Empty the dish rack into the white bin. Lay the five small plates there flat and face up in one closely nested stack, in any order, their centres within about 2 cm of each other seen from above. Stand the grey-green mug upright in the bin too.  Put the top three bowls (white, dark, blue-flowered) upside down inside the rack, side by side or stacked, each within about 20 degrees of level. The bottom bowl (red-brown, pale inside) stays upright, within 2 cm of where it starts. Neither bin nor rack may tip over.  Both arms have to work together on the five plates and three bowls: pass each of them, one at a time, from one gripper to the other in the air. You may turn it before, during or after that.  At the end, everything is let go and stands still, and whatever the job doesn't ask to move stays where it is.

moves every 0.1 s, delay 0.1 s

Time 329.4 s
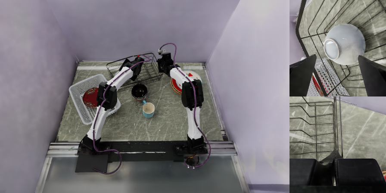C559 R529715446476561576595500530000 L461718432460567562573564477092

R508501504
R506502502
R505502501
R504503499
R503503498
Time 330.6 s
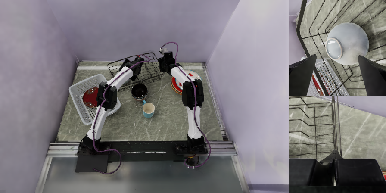C559 R531715448475561575595501531000 L461718432460567562573564477092

R501503498
R501502499
R500502499
R500502499
R500502499
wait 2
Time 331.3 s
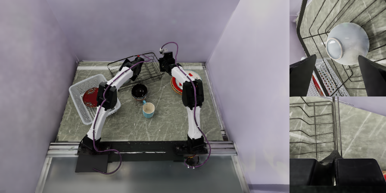C559 R531715447475561575595501531000 L461718432460567562573564477092

L501502495498498493478
L502504489495496485478
L501506485493494479484
L498506482493493475500
L494506483493492475500
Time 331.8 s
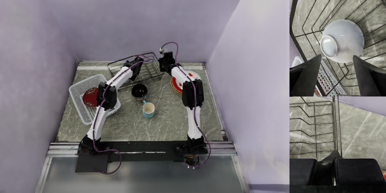C559 R531715447475561575595501531000 L462720428467575557580554476070

L495508484494493476500
L500509488496494478500
L503511490496496481500
L503507501499497485500
L500501510501498489500
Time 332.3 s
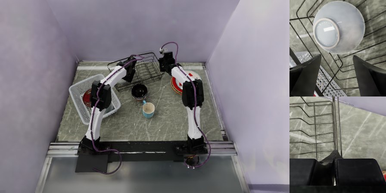C559 R531715447475561575595501531000 L458724422477584549591537478070

L495497516502498492500
L493496517502499493500
L494496520502499494500
L494499519501500495500
L494504518500501497500
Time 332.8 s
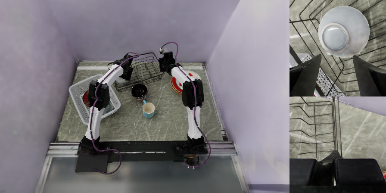C559 R531715447475561575595501531000 L455720427481583552593532483070

L492512515498502498500
L491517513496502499500
L490517514496502499500
L489517515496502499500
L488517514496501499500
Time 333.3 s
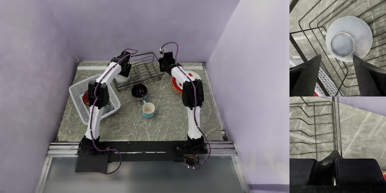C559 R531715447476562575595500530000 L452719432482583553594531483070

L490518510495501499500
L494518506495501500500
L497519503495502500500
L498518501495502500500
L501514499495502500500
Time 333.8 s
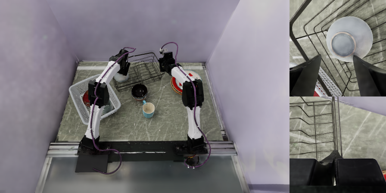C559 R531716447476562575595500530000 L450719434482583553594531483070

L503511496495501500500
R499494500 L505497493496501499500
R498488499 L508483490497501499500
R499474496 L510464482496506499521
R499460493 L511451474495511500521
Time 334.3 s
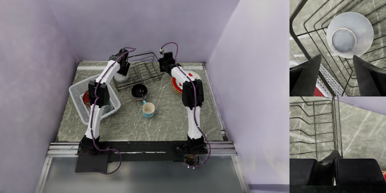C559 R531716447477563574595500530000 L450715433482584551593531482075

R493443487499498501532 L514451457491520501516
R486427483499497502532 L518447444489528501500
R476421474497496504527 L520444438490535500500
R471422465495495504500 L520448436491540499500
R464432454492495505500 L519461440491543499500
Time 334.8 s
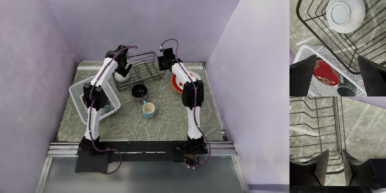C559 R532708442480571567596500529032 L453698415493589545583530454091

R456440445489493506500 L519474443490544499500
R454450440488494506500 L521481448491545498500
R457456438487494506500 L522484449491546498500
R460467438487495506500 L522484450493547496500
R462472438487496506500 L522483451495547495500
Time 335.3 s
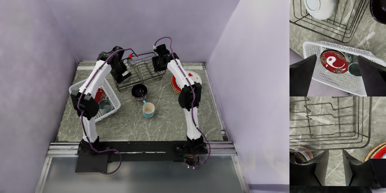C559 R519702424478584550594505533032 L456688397511593535551525418091

R463479441488496506500 L521484452497547493500
R463483443489497506500 L522484454499547492500
R468484453492497506500 L523486455500547490500
R473484463496498507500 L523486456501547489500
R477481475499499508500 L523487456503547488500
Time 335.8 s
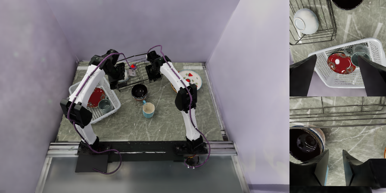C559 R510710407481593532594507534032 L459682383531592524505523403091

R480479482502499509500 L523487456504546487500
R478473490505499510500 L523487455505545485500
R478471493506498511500 L522485455506544484500
R477467496507498511500 L521485452507543482500
R478465497508498511500 L521484449509542481500
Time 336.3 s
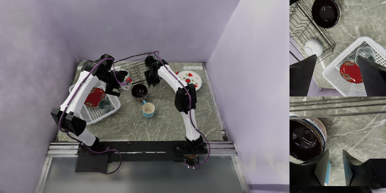C559 R510716402484595527595507532032 L464678370550586511461534414091

R479463498508498511500 L518488460505531484500
R480463498508497511500 L515491473502521487500
R480462499508497511500 L512495485499512491500
R481462498507497511500 L509501490496507493500
R481461498507497511500 L508502491495504494500
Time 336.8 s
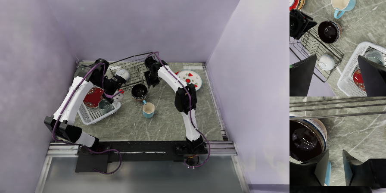C559 R510716402483594528594508532032 L466674362560580505445545430091

R482463498507498510500 L507502491494503495500
R486471499506498508500 L506501492494502495500
R491483501503499505500 L505501494496501496500
R496495502 L503501497497500498500
R500503503 L502502499
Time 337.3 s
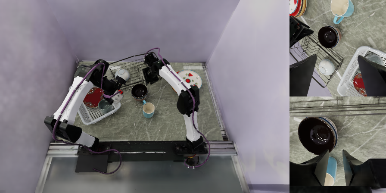C559 R505705401473590534593514535032 L468675360563577499445545429091

R502506502
R503509501
R503509501498501498500
R503509501
R502509500
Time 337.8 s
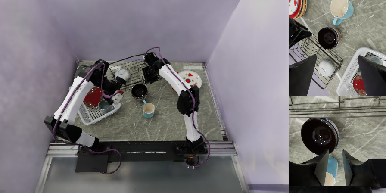C559 R504705402473590534592515535032 L468674360564577499445545429091

R502507500
R502504499
R502501499
hold
hold
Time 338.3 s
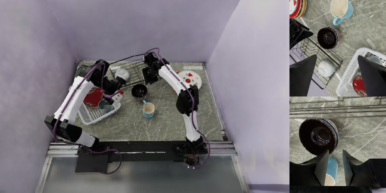C559 R504706402473591533593515535032 L468675360564577499445544429091

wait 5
R499503498
R497507497500500498500
R496512496
R496516495500500497500
R494520495
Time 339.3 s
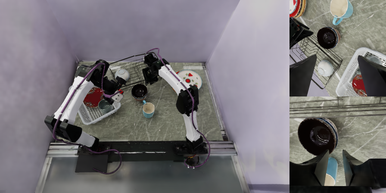C559 R505708401475592532593514534032 L468675360563577499446544428091

R493519498
R493518502
R494518504
R494516504
R493516504
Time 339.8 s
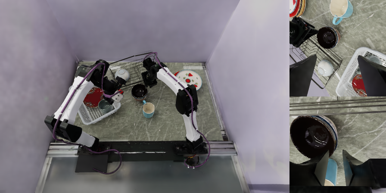C559 R504715399477592530593513534032 L468675360563577499445544428091

R493513503
R493511503
R494508502502500500492
R495507502502500500492
R496507501501500500494
